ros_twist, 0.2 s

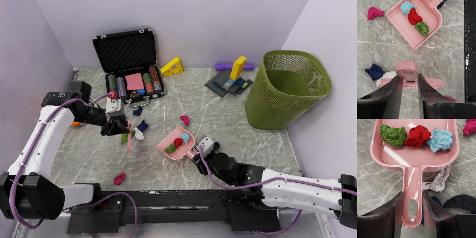R 152 -82 100, 64 62 -46, 71 -71 3, 26. L 221 170 231, 7 -87 -49, -100 -8 1, 22. Camera -124 7 858, 52 -3 -86, -2 -100 2

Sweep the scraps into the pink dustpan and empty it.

right_twist: {linear: {x: 0.132, y: 0.016, z: 0.002}, angular: {x: 0.00, y: -0.01, z: 0.22}}
right_gripper: {position: 0.000}
left_twist: {linear: {x: 0.025, y: 0.047, z: -0.008}, angular: {x: 0.01, y: 0.01, z: 0.27}}
left_gripper: {position: 0.000}
